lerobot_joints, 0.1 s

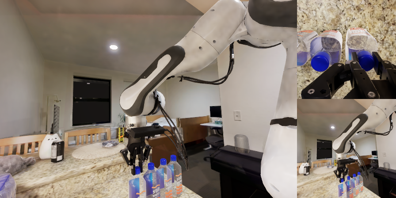R joints -6 -13 19 -140 8 126 17, 438 106 177, -4 0 -100, 13 99 0, 29. Camera 22 407 421, 74 -67 9, -67 -74 -3
{"j1.pos": -6.2, "j2.pos": -12.8, "j3.pos": 18.7, "j4.pos": -139.8, "j5.pos": 8.2, "j6.pos": 126.3, "j7.pos": 16.8, "grip.pos": 33}

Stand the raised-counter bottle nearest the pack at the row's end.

{"j1.pos": -6.5, "j2.pos": -14.3, "j3.pos": 18.2, "j4.pos": -141.9, "j5.pos": 8.1, "j6.pos": 128.5, "j7.pos": 15.3, "grip.pos": 0}
